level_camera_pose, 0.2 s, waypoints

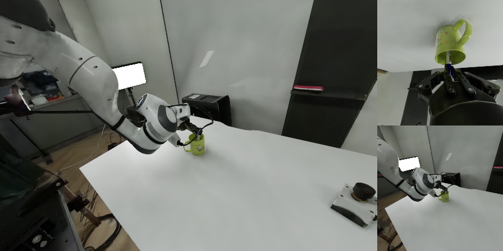R 1 388 609, 55 72 43, -61 0 79, 15. Camera 508, -7 49 87, 99 14 0
R500597402555572543439500579015

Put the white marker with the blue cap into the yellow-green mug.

R500597402555572542439500579049
